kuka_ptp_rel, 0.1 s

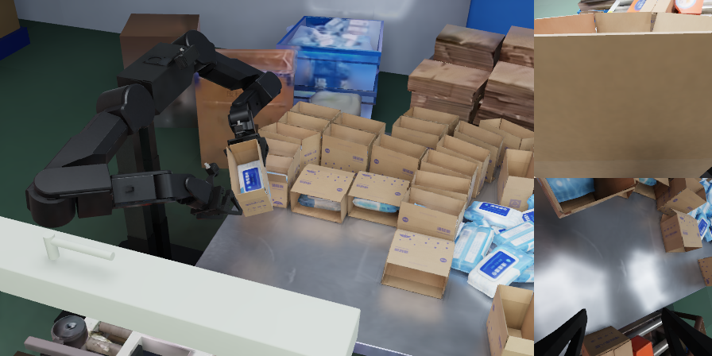R joints -23 82 37 -126 -34 28 26, 326 -263 239, 52 48 -70, 84 -16 52, 71. L joints 37 -43 -78 136 29 17 -48, 276 17 205, 45 -70 -56, -89 -39 -23, 88. Camera 866 -1466 1253, -28 78 -56, 94 34 0

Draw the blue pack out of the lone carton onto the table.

R: PTP_REL {A1 0.49, A2 -0.56, A3 0.01, A4 -1.10, A5 4.35, A6 -1.11, A7 -1.33}
R: GRIP(76.5)
L: PTP_REL {A1 5.86, A2 0.13, A3 0.20, A4 -2.62, A5 6.20, A6 -6.64, A7 -1.72}
L: GRIP(82.5)
